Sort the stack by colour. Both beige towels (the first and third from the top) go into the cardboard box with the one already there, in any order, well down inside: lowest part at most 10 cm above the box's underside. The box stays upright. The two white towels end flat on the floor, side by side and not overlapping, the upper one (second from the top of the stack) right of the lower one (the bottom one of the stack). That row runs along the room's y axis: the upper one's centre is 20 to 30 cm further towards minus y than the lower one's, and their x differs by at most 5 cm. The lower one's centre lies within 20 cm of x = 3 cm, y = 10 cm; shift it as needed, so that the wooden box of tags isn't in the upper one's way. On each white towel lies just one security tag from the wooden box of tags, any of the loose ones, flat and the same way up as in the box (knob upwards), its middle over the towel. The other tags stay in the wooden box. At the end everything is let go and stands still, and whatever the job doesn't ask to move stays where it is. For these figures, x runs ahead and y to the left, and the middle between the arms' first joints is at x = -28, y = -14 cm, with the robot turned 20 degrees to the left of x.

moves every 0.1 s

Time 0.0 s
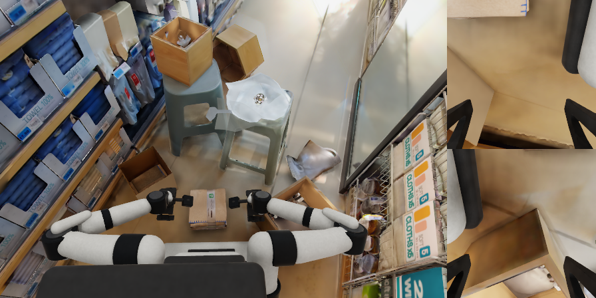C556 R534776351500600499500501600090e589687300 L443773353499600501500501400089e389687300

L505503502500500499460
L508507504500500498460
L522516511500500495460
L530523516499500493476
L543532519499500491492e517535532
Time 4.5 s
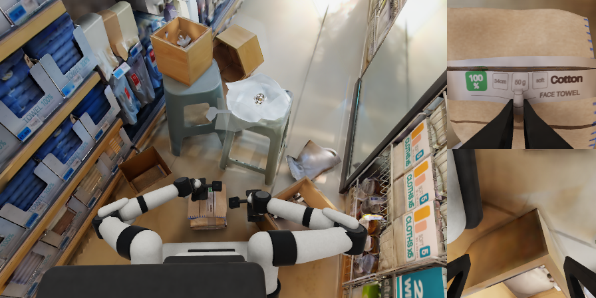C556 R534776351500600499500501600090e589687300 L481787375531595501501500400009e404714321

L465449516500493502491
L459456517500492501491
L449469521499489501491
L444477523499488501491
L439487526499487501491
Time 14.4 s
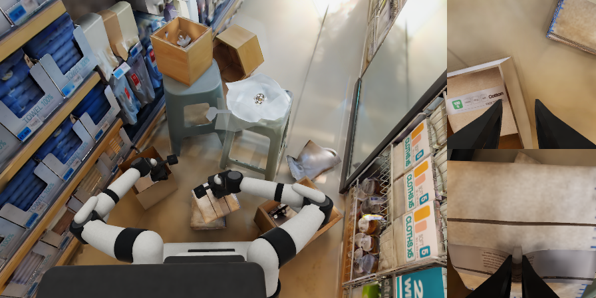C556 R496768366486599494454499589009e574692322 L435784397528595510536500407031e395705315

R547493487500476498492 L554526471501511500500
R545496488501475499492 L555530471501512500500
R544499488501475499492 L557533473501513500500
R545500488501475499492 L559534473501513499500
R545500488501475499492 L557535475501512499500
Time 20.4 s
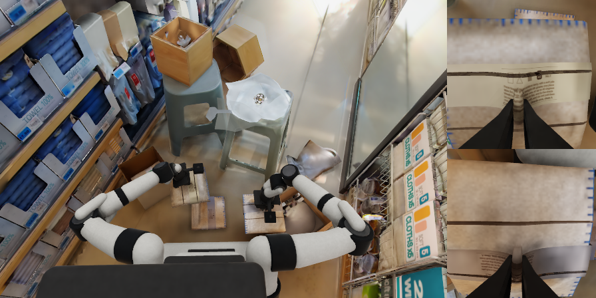C556 R544767350500599486400499499009e588679299 L459770385529595506519500402009e396700316

L435493530499486501491
L434497530499485500491
L436499529499485500491
L437502527499485500491
L439501528499486500491
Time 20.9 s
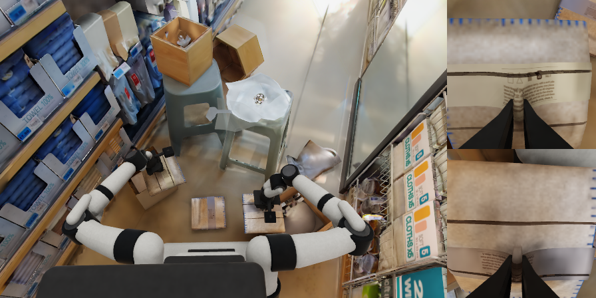C556 R544767350500599486400499499009e588679299 L426769401526596513544500410009e393698313

L446499527500488499491
L454499525500490499491
L469500519499493499491
L476500515499494499491
L486498510500496499491
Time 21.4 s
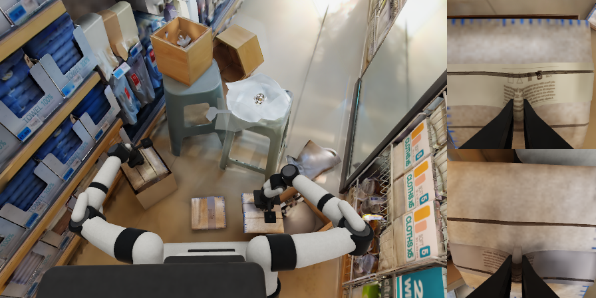C556 R544767350500599486400499499009e588679299 L405770411523596516559500419009e395700317

L492496508
L499496504
L501495503
L502495502
L502495502
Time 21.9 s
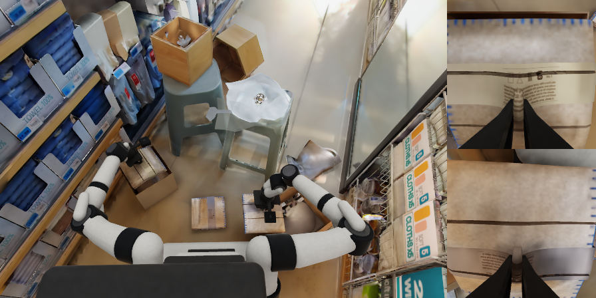C556 R544767350500599486400499499009e588679299 L403770412523596517559500420009e396701318

L502495502
L501495501
L501496501
L501497501
L500498500
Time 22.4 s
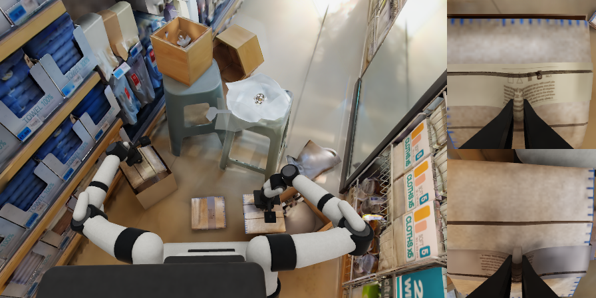C556 R544767350500599486400499499009e588679299 L404769412523596517559500419009e396700318

hold
hold
hold
hold
hold
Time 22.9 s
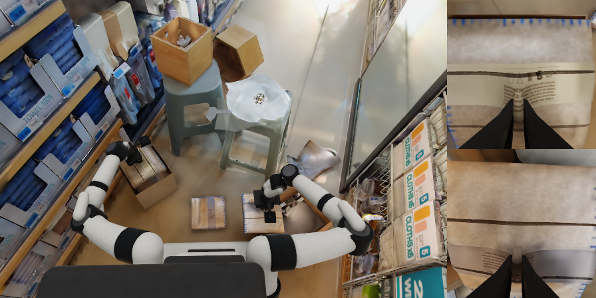C556 R544767350500599486400499499009e588679299 L404769413523596517559500419009e396700318

hold
hold
hold
L500503500
L500506500
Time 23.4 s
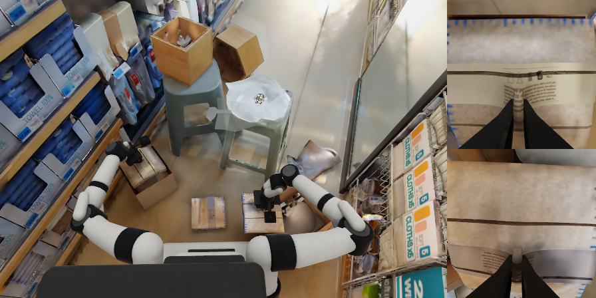C556 R544767350500599486400499499009e588679299 L404769413524596517559500419009e396701318

L500515500
L500522500
L499537498
L499544498
L499551498
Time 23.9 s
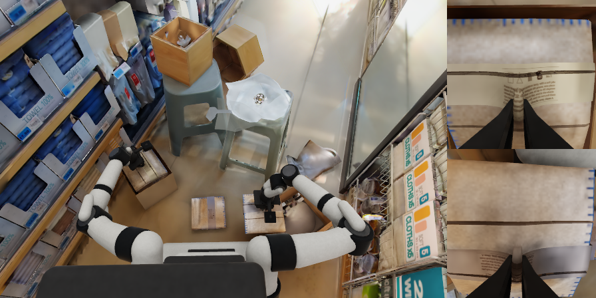C556 R544767350500599486400499499009e588679299 L403782413524596517559500419009e398707320

L501553499
L502554498
L503554498
L503545499
L504538498
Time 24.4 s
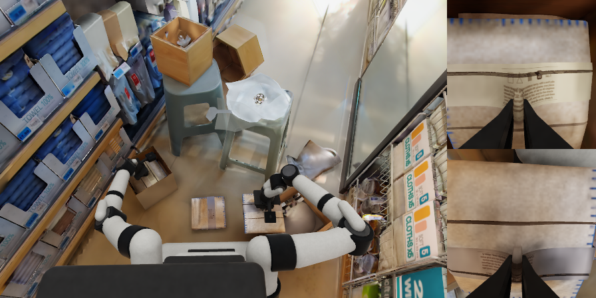C556 R544767350500599486400499499009e588679299 L403805412524596517559500419009e406719323

L503526498
L502516500
L501508501
L501505499
L501504499
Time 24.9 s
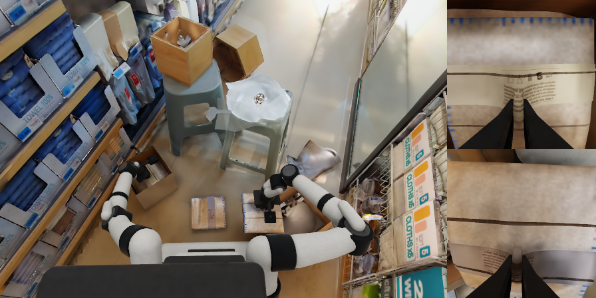C556 R544767350500599486400499499009e588679299 L404810413524596517559499419009e409722325

L499504498
L500503499
L500503499
L500502499
L500502499
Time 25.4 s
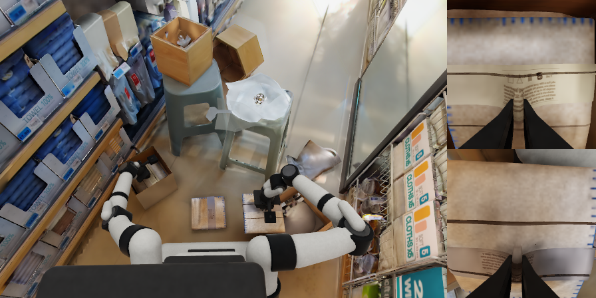C556 R544767350500599486400499499009e588679299 L404810413524596517559500419009e409722325

hold
hold
hold
hold
hold
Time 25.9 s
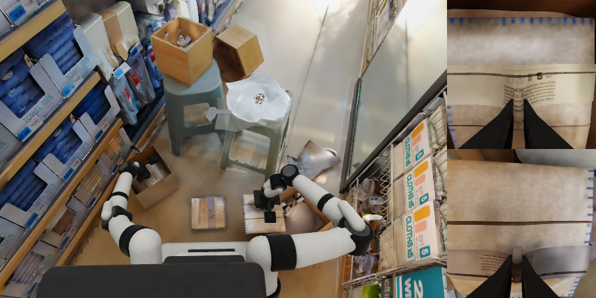C556 R544767350500599486400499499009e588679299 L404810413524596517559500419009e409722325

hold
L500500500500499500521
L500500500500500500521
L500493500500500500520
L500486499500500500506
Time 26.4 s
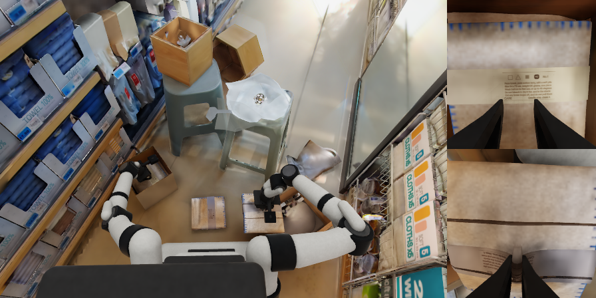C556 R544767350500599486400499499009e588679299 L405809413525595517559500419030e408721325

L501468499
L494453498
L502441496500501501500
L511439490500503502500
L529456479498507502500
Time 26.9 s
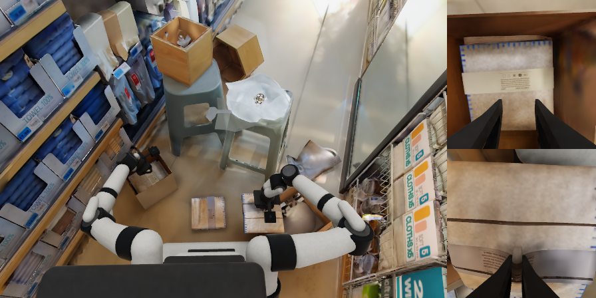C556 R544767350500599486400499499009e588679299 L412786410525596516555500416031e398710319

L539471473498509503500
L549491468498511503500
L553504466498511504500
L554515466498511504500
L555520468498512503500
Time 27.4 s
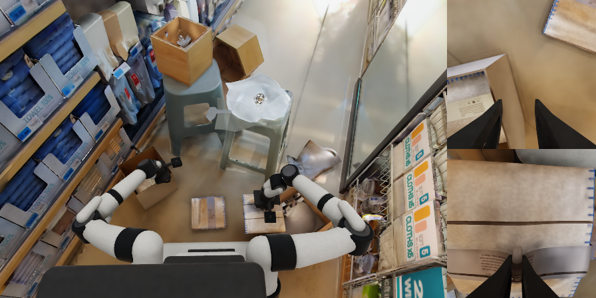C556 R544767350500599486400499499009e588679299 L438785395521597509537500407031e396706316

L553528471499511503500
L556535471499511502500
L553542470498510502500
L551544472498510503500
L550545474499510502500
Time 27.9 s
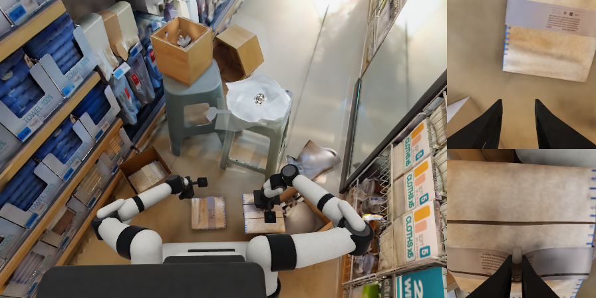C556 R544767350500599486400499499009e588679299 L464804381518598504518501402031e405718321

L548546474499509502500
L543542475499508502500
L539537478499508502500
L526524486500505502500
L517515491500503501500
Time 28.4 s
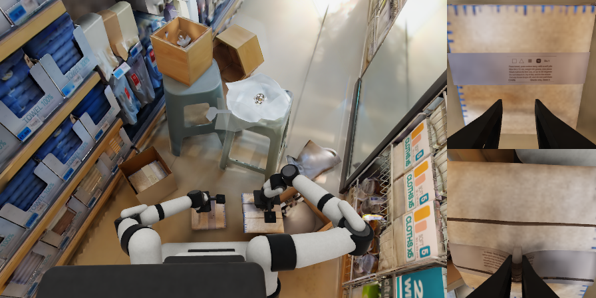C556 R544767350500599486400499499009e588679299 L482821371515599501506500400031e417730323

L507507496
L500503499
L498501500
hold
hold
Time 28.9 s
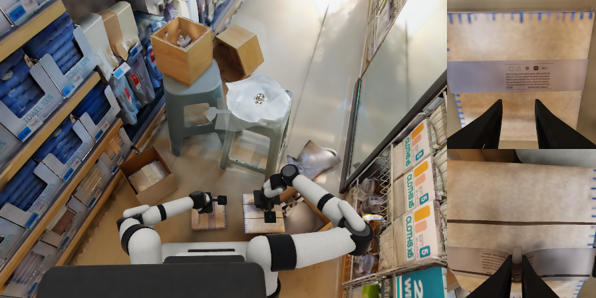C556 R544767350500599486400499499009e588679299 L483822371515599501505500400031e419731324

hold
hold
hold
hold
hold
